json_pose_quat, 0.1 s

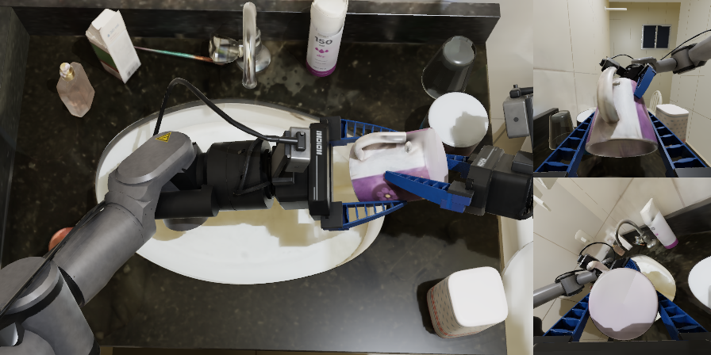R 415 -163 148, 30 91 -28, 54 -40 -73, 88. L 416 -150 138, 1 -97 24, -100 -1 3, 82. Camera 129 -3 984, 31 1 -95, 2 -100 0
{"right": {"position": [0.415, -0.163, 0.148], "rotation": [0.524, -0.786, -0.152, -0.291], "gripper": 0.088}, "left": {"position": [0.416, -0.150, 0.138], "rotation": [0.561, 0.447, -0.427, 0.551], "gripper": 0.082}}

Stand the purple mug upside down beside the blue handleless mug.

{"right": {"rotation": [0.524, -0.786, -0.152, -0.292], "gripper": 0.064}, "left": {"rotation": [0.561, 0.446, -0.426, 0.552], "gripper": 0.063}}
